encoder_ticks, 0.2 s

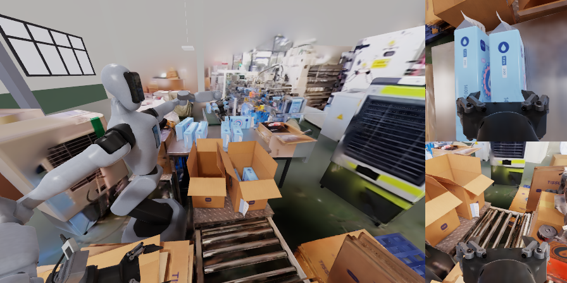R joints -123 37 107 93 38 -23 -78, 305 -568 180, 70 39 -60, 50 -87 1, 90. L joints 128 38 -82 -32 -34 -31 76, 622 577 208, 30 -18 -94, -95 7 -31, 89. Camera 440 -743 682, 3 88 -47, 100 -3 0
643,2467,3266,3102,2484,1784,1163,90,3504,2478,1113,1688,1666,1699,2917,89

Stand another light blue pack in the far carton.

643,2467,3266,3102,2484,1784,1163,90,3532,2489,1103,1760,1646,1651,2940,90
